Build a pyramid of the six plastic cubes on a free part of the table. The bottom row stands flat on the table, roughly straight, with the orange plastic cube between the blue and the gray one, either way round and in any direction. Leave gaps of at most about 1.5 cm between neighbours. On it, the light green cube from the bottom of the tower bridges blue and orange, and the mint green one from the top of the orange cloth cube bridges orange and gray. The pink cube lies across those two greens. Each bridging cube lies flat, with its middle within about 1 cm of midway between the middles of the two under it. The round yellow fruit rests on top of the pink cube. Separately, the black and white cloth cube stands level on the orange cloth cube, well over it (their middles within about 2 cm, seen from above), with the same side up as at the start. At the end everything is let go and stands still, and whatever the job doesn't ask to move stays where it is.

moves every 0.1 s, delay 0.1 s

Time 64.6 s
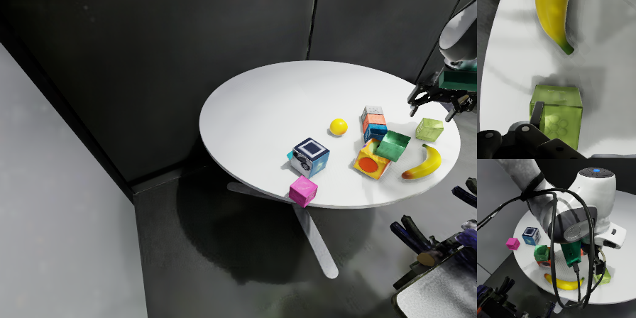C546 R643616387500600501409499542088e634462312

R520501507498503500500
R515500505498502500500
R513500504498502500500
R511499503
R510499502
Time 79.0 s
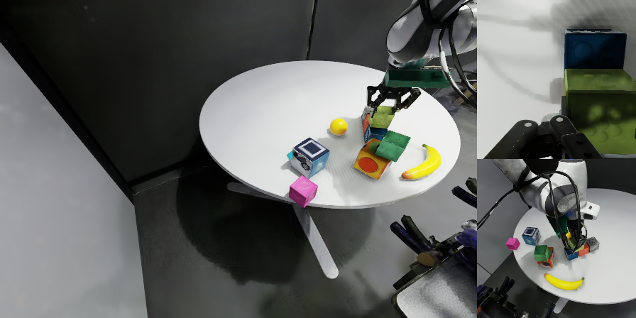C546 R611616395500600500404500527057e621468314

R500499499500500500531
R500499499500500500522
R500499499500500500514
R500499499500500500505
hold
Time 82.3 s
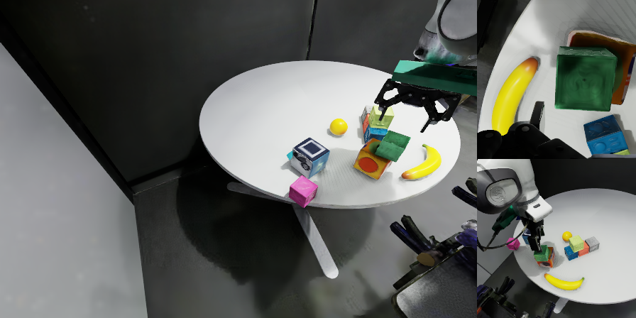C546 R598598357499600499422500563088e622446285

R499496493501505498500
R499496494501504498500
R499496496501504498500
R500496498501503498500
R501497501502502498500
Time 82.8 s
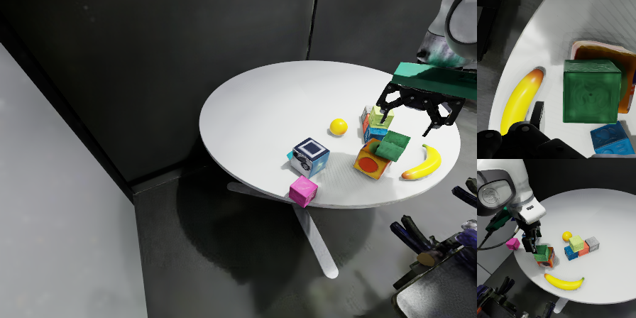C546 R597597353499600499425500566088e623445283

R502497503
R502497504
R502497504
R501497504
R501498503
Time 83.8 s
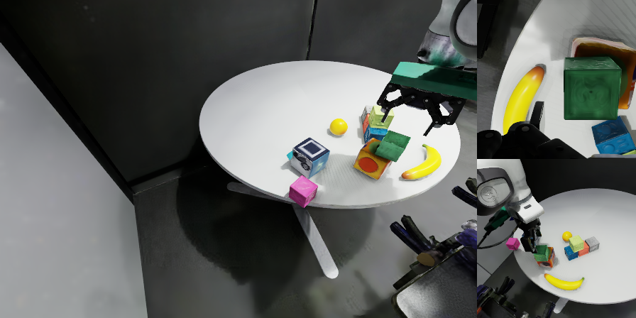C546 R598597354500600501426500567088e623444283

R500506501
R501509501
R501512501
R501515500
R501517501499499500500
R500518501
R499517501
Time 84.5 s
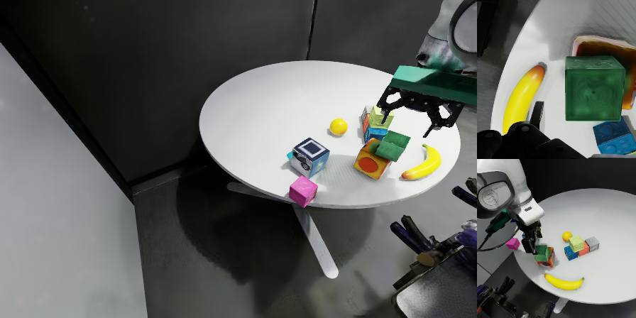C546 R598599354501600501426500567088e622445284

R499516502
R499516503
R499517503
R499517504
R499517504
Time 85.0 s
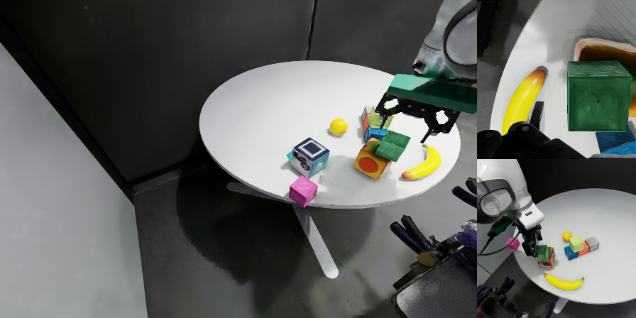C546 R598602353502600501426500567088e620447286

R499518504
R499518505
R499518506
R499518506499498502500
R498518506
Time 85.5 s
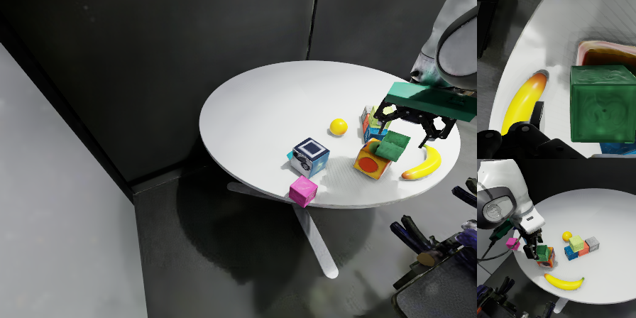C546 R599607353501600501425500566088e618449289

R498518506
R498515506
R498512506
R498510506
R498508506
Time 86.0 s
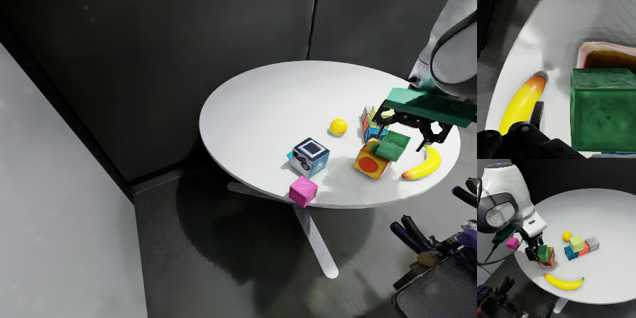C546 R599609353501600501425500566088e617450291

R498507505
R499505503
R499503501
hold
hold
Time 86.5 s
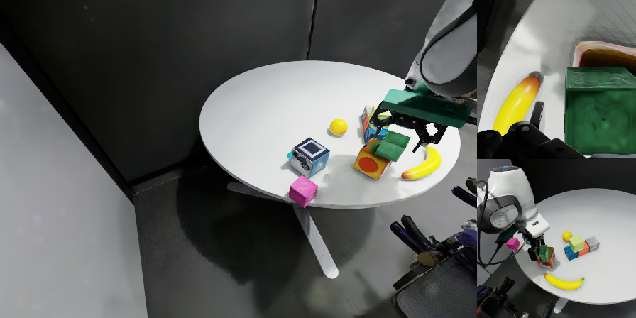C546 R598611355500600500424500565088e616452293

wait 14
R501500498
R501500498
R501500498
hold
hold
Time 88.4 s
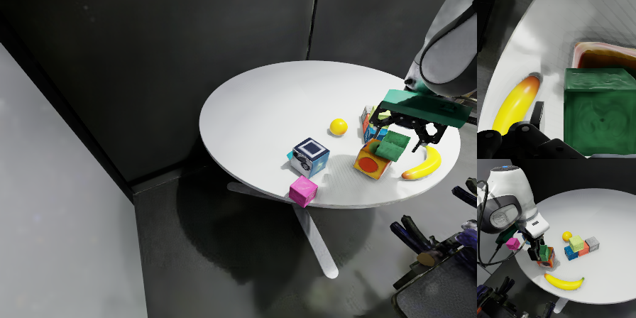C546 R598611354500600500424500565088e616452293

hold
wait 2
R500500500500500499460
R500500500500500499460
R500500500500500499460
R499501500499500500460
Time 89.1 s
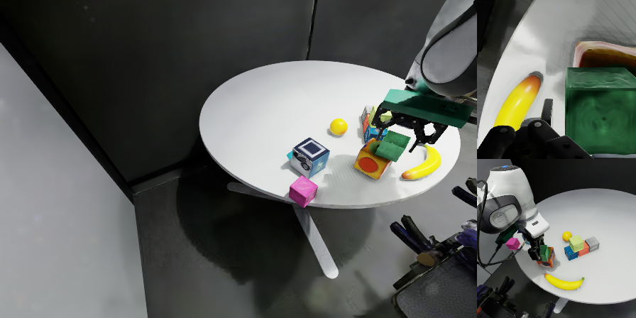C546 R598611354500600501424500565066e616452293

R499501500499500500460
R500501500499500500460
R500501500499500500460
R500501500499500500460
R499501500499500500460
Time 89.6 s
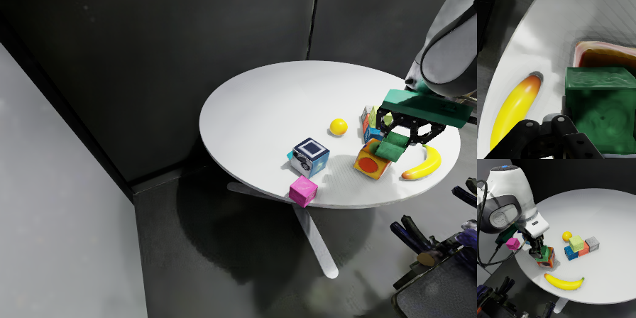C546 R598611354500600500424500565048e616452293

hold
hold
hold
hold
hold
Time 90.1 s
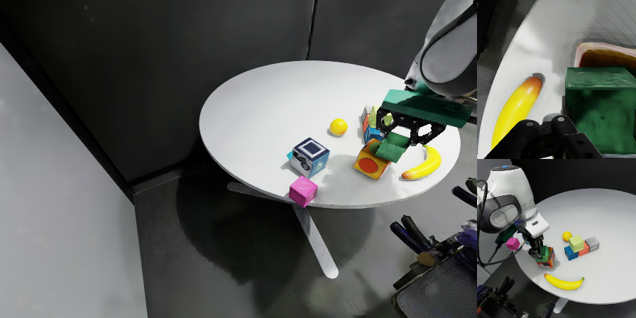C546 R598611354500600500424500565048e616452293

hold
hold
hold
hold
hold
R501493503
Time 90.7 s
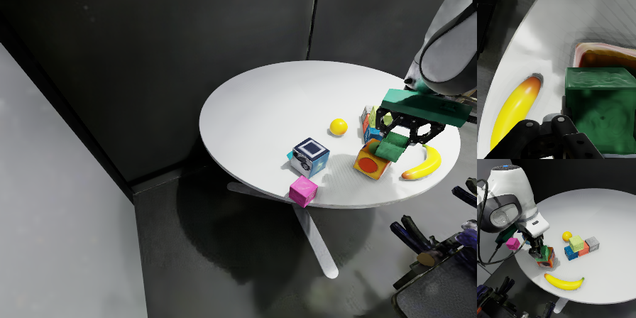C546 R598611354500600500424500565048e617451293

R502485505
R506475517501497500490
R511466528501494500490
R514463536501492500490
R516465540500489500490
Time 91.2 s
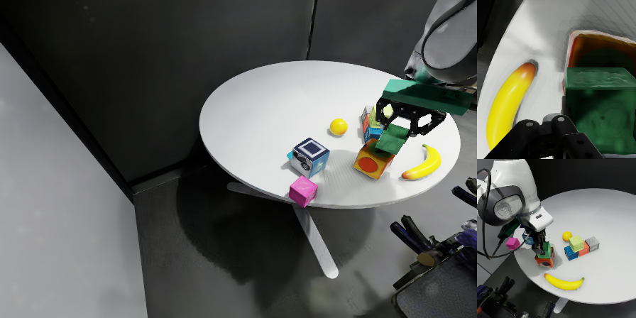C546 R600604361500600500422500563048e619450292

R516469541500488500490
R515473541500487500490
R514476541500487500490
R514477542500487500490
R510484532500489500490
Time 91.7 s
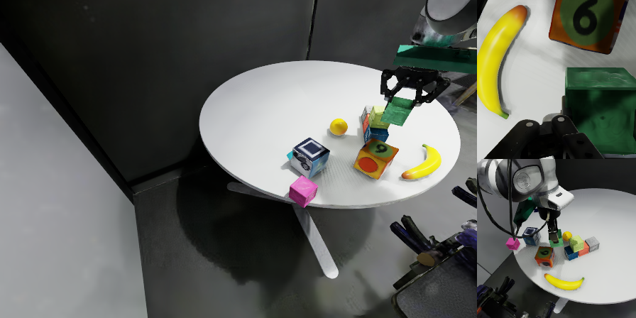C546 R605593376499600500415500552048e624449292

R510486533500489499490
R510488535500488499490
R511486540500487499490
R509491533500490499490
R510492536500490499490
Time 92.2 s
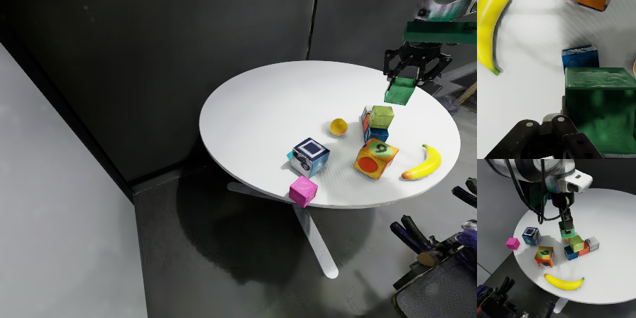C546 R610586389499600500409499542048e626450295

R510492539500488499490
R510491544500487499490
R507494536500489499490
R507506536500492499490
R506518538500493499490
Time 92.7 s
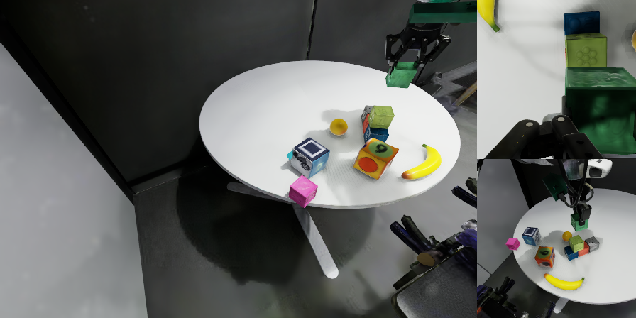C546 R615582402500600501405500533048e626455302

R507525541499493500490
R504538534499494500490
R501546527499496500490
R497550519500497501490
R493541515501497502490
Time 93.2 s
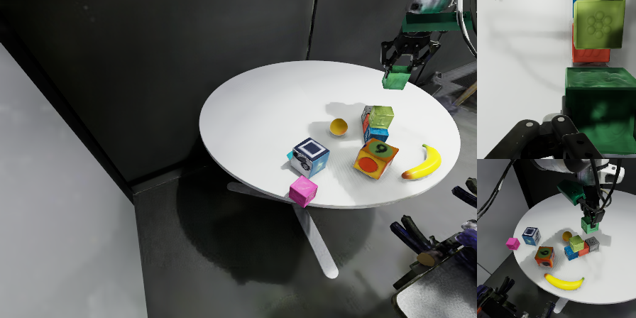C546 R619593410502600498404502529048e626462310

R491536513502498502490
R492530512503498502490
R492526511503498502490
R493523509503498502490
R493520509502498503490
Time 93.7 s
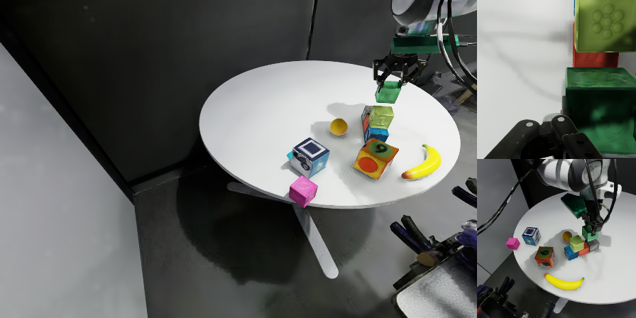C546 R618604411502600498404503529048e624469316

R493517508502498503490
R494515508503498502490
R494514508503498502490
R493514508503498502490
R493515507503498502490
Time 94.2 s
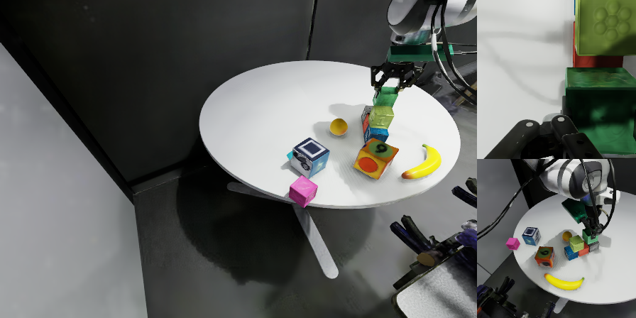C546 R618608411502600497404503529048e624472318

R493512508503498502490
R494509507503498502490
R494506507503498502490
R494505507503498502490
R494504507503498502490
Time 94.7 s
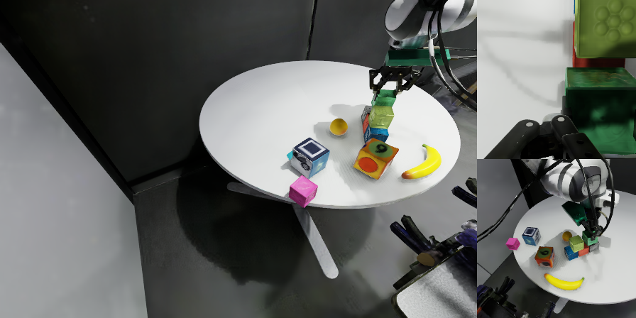C546 R618610411502600498404503529048e624473319

R494504507502499502490
R495504505
R496503504
R498502502
hold
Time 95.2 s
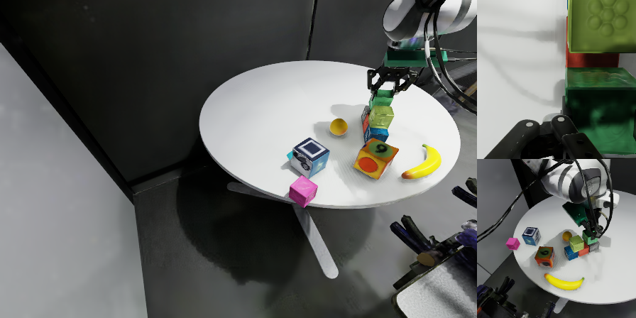C546 R617611413500600500404500528048e623474319

hold
hold
hold
hold
hold
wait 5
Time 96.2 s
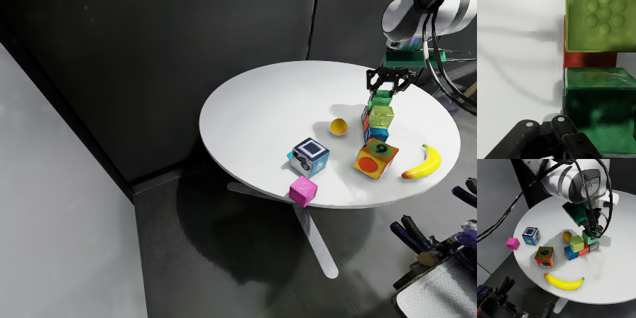C546 R617611413500600500404500527048e623474319

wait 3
R499502496
R499503494
R498505492
R498505491
R498507491
R499507492
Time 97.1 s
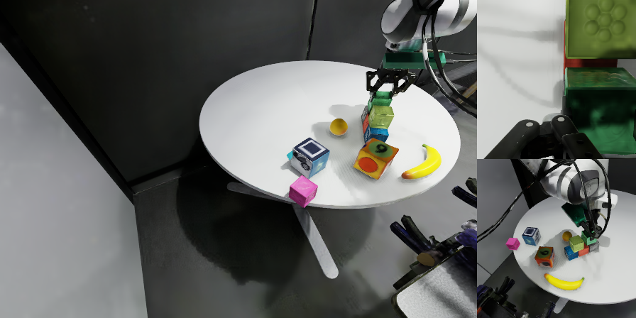C546 R616612411500600499404501527048e623474319

R499507493
R499507494
R499508495
R499507497
R500507498
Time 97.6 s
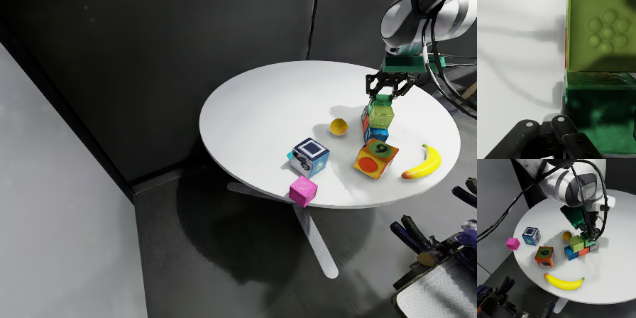C546 R616614410501600499404501527048e622474319

R499506499
R499504499
R499503499
R499503499
R499503499
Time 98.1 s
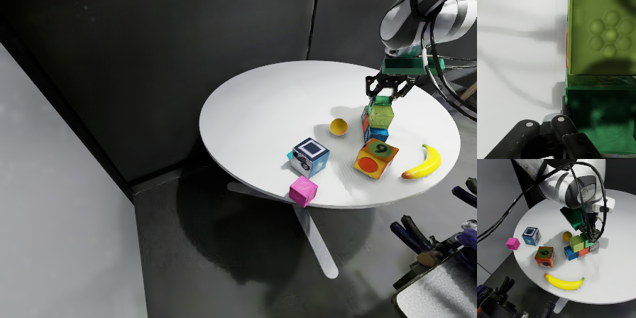C546 R616615410501600499404501527048e622475319

R499503499
R499502499
hold
hold
hold
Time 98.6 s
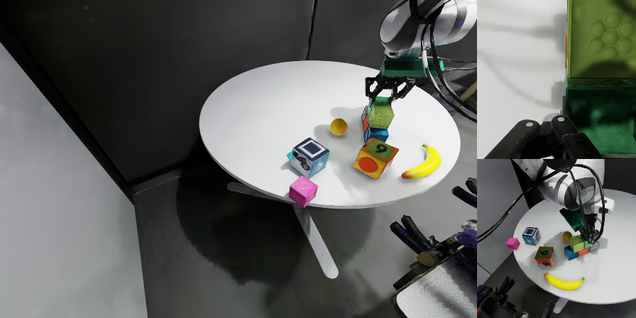C546 R616616409501600500404501527048e622475319

hold
hold
R500499500500500501540
R500499500500500501540
R501499500500500501540
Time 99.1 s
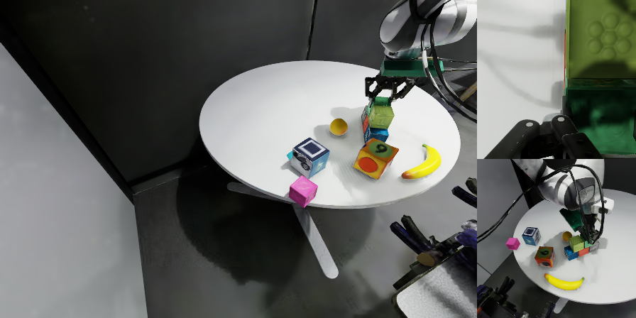C546 R615616410500600500404500528056e622475319

R501499499500499500533
R500499499500499500524
R500499499500499500515
R500499499500499500506
hold
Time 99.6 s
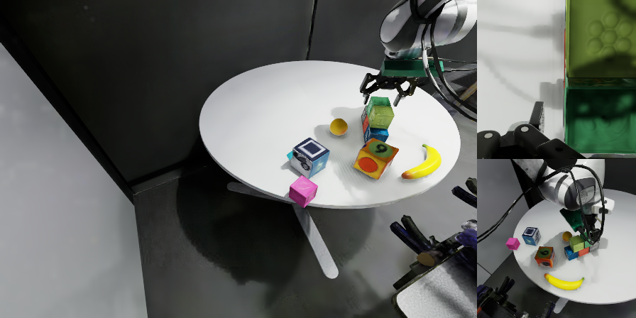C546 R615616410500600500404500528088e622475320

hold
hold
hold
hold
hold
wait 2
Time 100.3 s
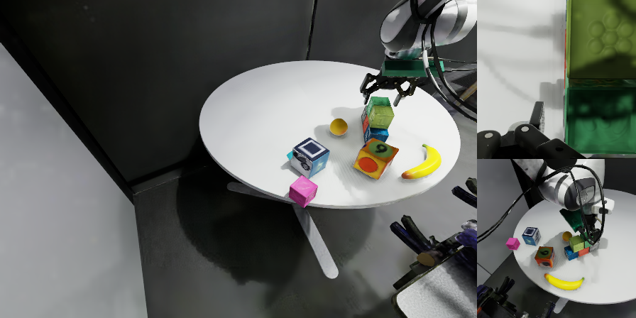C546 R616616409500600500404500527088e623474319

hold
R500491500
R500482500
R497467497500498500500
R494455493499495500500
R484456484498491499500
R475461475498487498500
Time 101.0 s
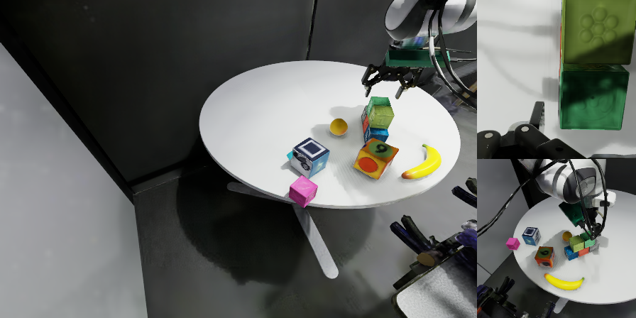C546 R614605410498600502403498524088e623469315

R467469469498485498500
R475481473498489498500
R474491472498489498500
R474498472498488497500
R469502470498486497500
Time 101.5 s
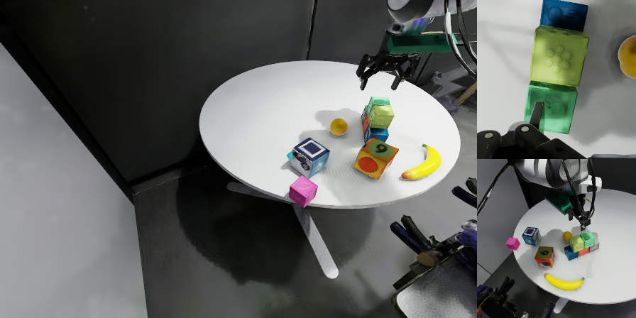C546 R602598401498600501400498508088e622461308

R474502477499489498500
R472503478500488498500
R472504478501487498500
R468506476501486498500
R474505480501489498500
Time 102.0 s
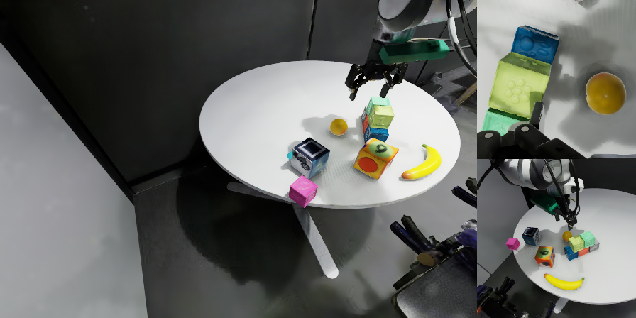C546 R590599392498600499400498492088e619460305

R472505480501489498500
R471505480501487498500
R467506477501486498500
R474505482501489498500
R473505481501489499500
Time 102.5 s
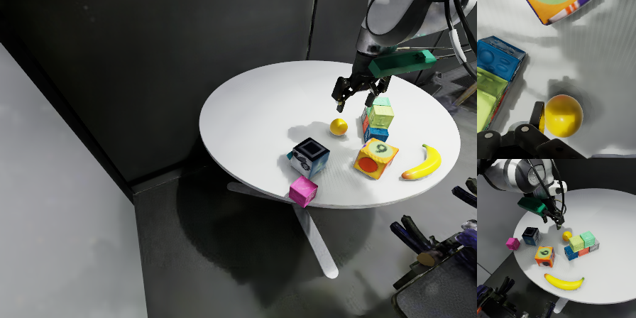C546 R577602383499600499403499477088e615459303

R471505481502488499500
R468506478502486499500
R474505483501489498500
R472505481501488498500
R470506482501487498500
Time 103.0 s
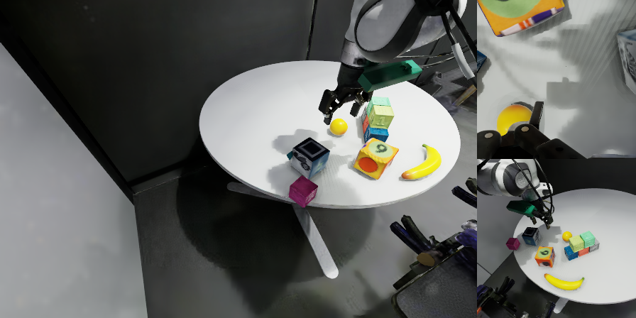C546 R566604374499600499407498462088e612459301

R467508480501487499500
R472508484501489499500
R475509487502490499500
R479509490502491498500
R481510492501492498500
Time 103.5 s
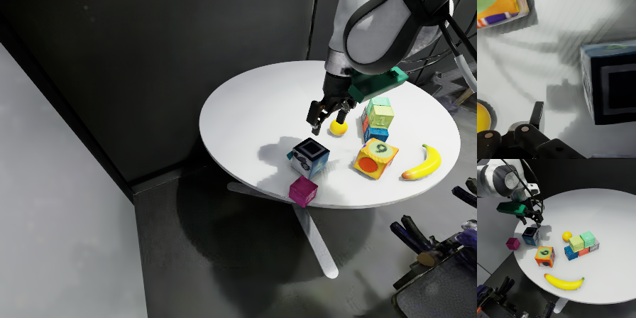C546 R555604366498600499414498449088e609459299

R483510494501493498500
R485510496501495499500
R487509499501496499500
R489509500501496499500
R489509501501496498500
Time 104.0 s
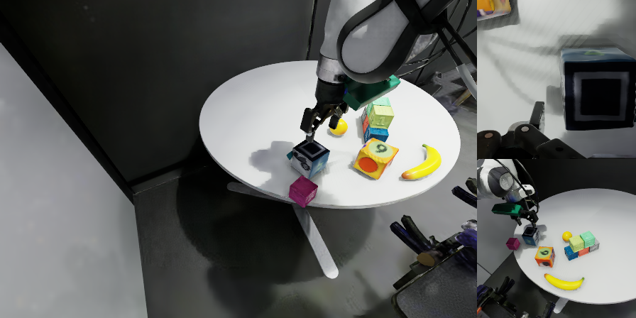C546 R551605362499600499417498444088e607460298

R489509501502496498500
R488509501502497498500
R489509503501498499500
R492508505
R494508507
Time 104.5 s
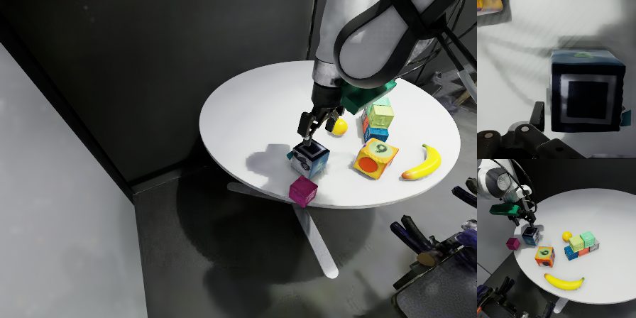C546 R548606360499600499420499441088e606460298

R495507508
R495507508
R495507508
R495507507
R496506506
R498504504
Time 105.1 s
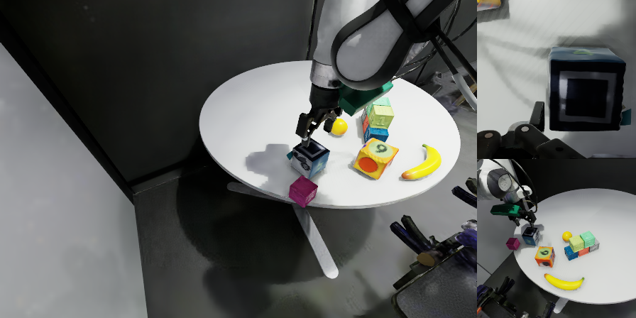C546 R547607361499600499420499440088e605461298

R499501503
hold
R501498500
R501498499
R502498498
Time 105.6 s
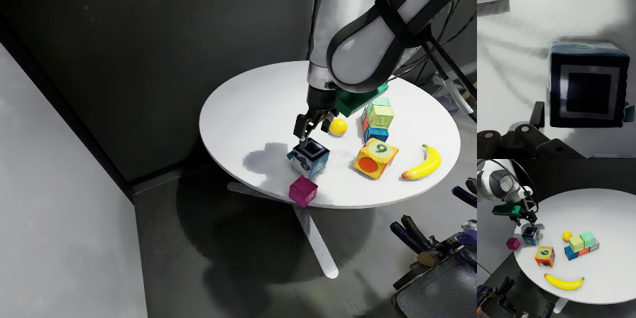C546 R547608362500600500420500440088e604462299

R502498498
R502498498
R502498498
R501498498
R501498498
R501498498
R502498498
R502498498
R502499498
R502499498
R502499498
R502499498
R501500498
hold
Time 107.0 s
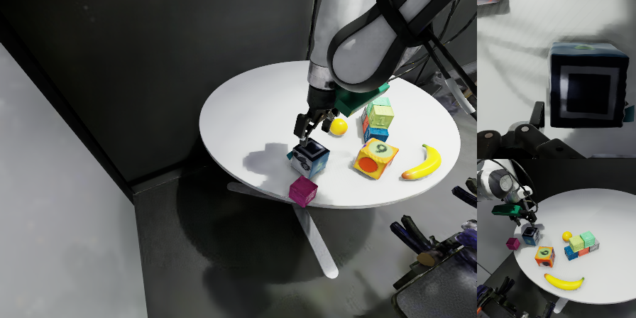C546 R547608362500600500420500441088e604462299

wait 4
R500503501
R499506502500499500500
R499509502
R499511503
R499514504500498500500
R498516505
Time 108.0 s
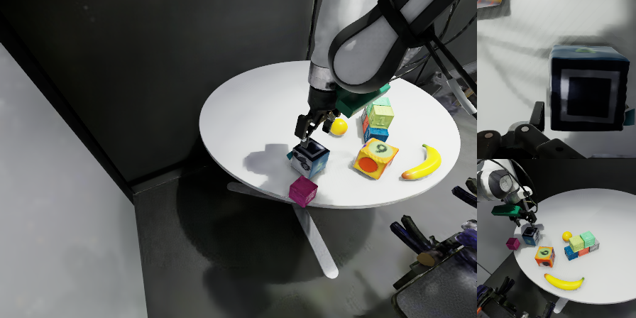C546 R548608361500600500420500440088e604462299

R498518506
R496518508
R495516509
R494516510
R493516511502498502500
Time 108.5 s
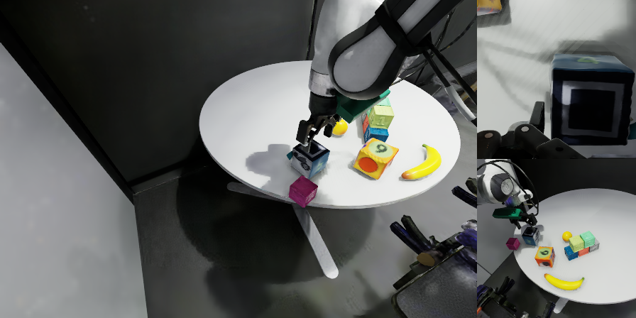C546 R549611360502600498420500440088e603464300

R492517512502498502500
R492518512502498502500
R492519512502498502500
R492520512502498502500
R492520511502498502500
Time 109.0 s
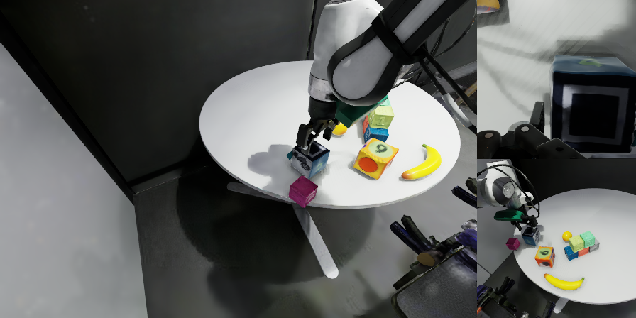C546 R549615360502600499421501439088e602465301

R492520511501498502500
R492519511501498502500
R492519512502498502500
R492519512502498502500
R493519511502498502500
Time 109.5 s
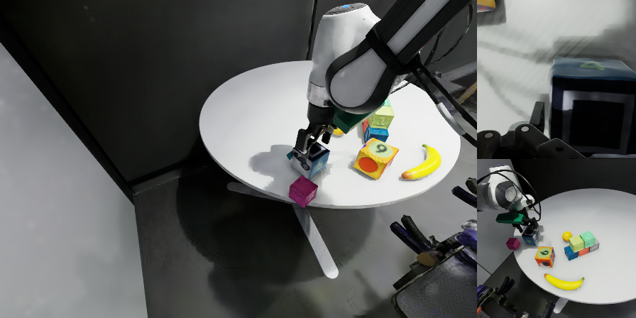C546 R549618360502600499421501439088e601468303

R493517511502498502500
R492514511502498502500
R492511511502498502500
R492509511502498502500
R493509510502498502500
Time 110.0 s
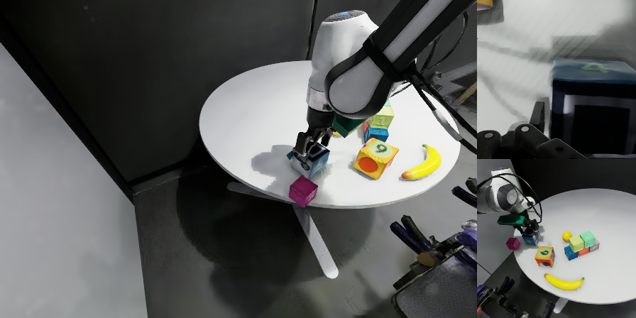C546 R549620361501600499421501439088e600470304

R493509510501498502500
R494509508
R496507506
R497504504
R499501502
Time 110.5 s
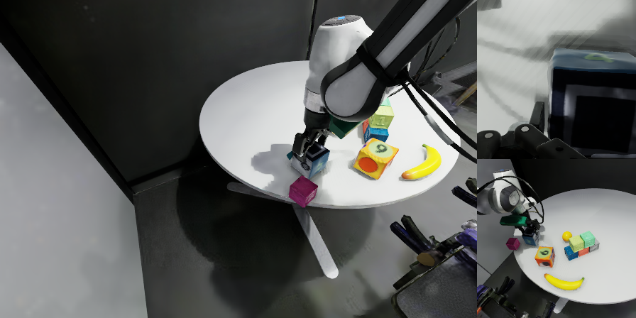C546 R547623363500600500422500437088e600471305

hold
R501498499
R501498498
R501498498
R501498498
R501498498
R501498498
R501498498
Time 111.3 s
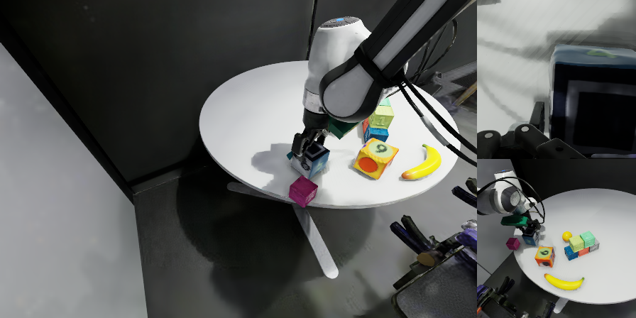C546 R547623364500600500422500437088e599472305

R500498497
R500498497
R500498497
R501498498
R501498498
